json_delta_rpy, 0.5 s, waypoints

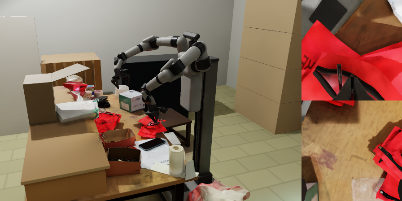R 431 -239 265, -18 47 -86, 93 36 0, 89. L 288 88 92, -21 7 -98, 74 66 -11, 2. Camera 880 1717 880, -30 -89 -34, -95 32 0

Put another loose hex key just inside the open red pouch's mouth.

{"right": {"position": {"x": 0.0, "y": 0.1, "z": 0.1}, "rotation": {"roll": 0.0, "pitch": 0.0, "yaw": -0.1}, "grip": 1.00}, "left": {"position": {"x": -1.2, "y": -0.4, "z": -0.7}, "rotation": {"roll": 0.0, "pitch": 0.1, "yaw": 0.0}, "grip": 0.19}}
